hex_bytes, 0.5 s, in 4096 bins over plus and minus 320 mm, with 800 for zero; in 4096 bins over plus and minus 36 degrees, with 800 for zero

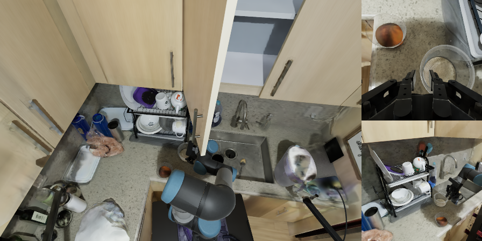R 50 1176 567, -44 88 20, 23 -10 97, 25. Camera 1300, 0 80 60, 100 0 0

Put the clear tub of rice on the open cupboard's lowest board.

7D77FB88580A8037FCB4B
